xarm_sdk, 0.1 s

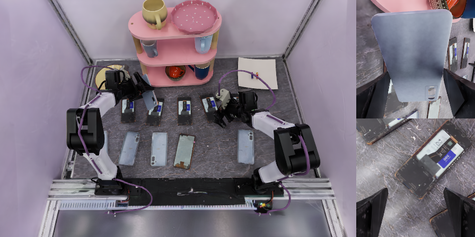R 330 -158 69, 46 65 -60, 83 -55 4, 85. L 438 198 109, 61 -53 -58, 3 -73 69, 80. Camera -166 -2 989, 46 4 -89, 0 -100 -4
right.set_servo_cartesian([330.4, -157.6, 68.9, 176.5, -52.8, 59.3])
right.set_gripper_position(845)
left.set_servo_cartesian([438.1, 197.6, 108.6, 130.3, -25.5, 28.9])
left.set_gripper_position(796)

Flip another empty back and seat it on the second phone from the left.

right.set_servo_cartesian([331.3, -185.3, 76.6, 183.3, -47.2, 42.0])
right.set_gripper_position(850)
left.set_servo_cartesian([435.5, 227.5, 98.8, 138.8, -26.1, 25.6])
left.set_gripper_position(668)
